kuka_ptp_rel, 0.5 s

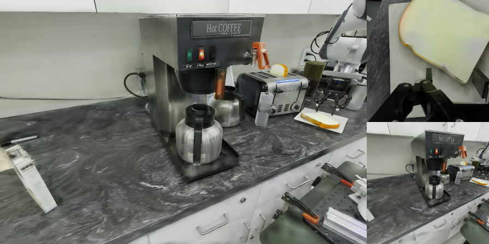R joints -15 34 -42 -107 33 99 9, 354 -355 39, -10 50 -86, 99 15 -3, 58. Camera 43 632 424, 75 -45 -48, -52 -86 -2

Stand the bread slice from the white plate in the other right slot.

PTP_REL {A1 4.79, A2 -9.13, A3 -2.42, A4 -13.65, A5 0.23, A6 6.90, A7 4.45}
GRIP(58.2)
